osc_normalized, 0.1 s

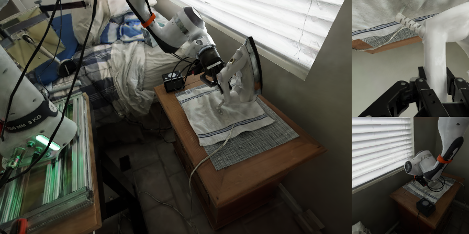R 602 -96 405, -7 -89 -46, 96 -19 22, 29. Camera 276 -504 832, 18 65 -73, 90 -42 -15

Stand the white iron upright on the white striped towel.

[-0.012, 0.006, -0.016, 0.001, 0.011, -0.001, 0.99]
